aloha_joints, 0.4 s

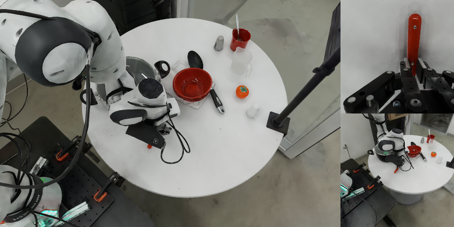R joints -3 41 -2 -137 30 177 -50, 439 -84 19, 0 0 -100, -27 96 0, 14. Camera 189 -379 956, 34 30 -89, 65 -76 0
[-0.052, 0.711, -0.041, -2.384, 0.531, 3.092, -0.877, 0.16]

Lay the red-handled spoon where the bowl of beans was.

[-0.053, 0.708, -0.040, -2.391, 0.531, 3.094, -0.877, 0.51]
